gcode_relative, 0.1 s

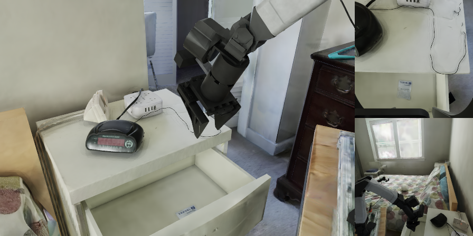R 343 127 275, 52 0 -86, 2 -100 1, 59. Camera -84 498 617, 73 -49 -49, -56 -83 0

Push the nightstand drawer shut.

G91 G1 X-13.6 Y5.7 Z-4.4 A-0.1 B-0.4 C0.0 S64.9
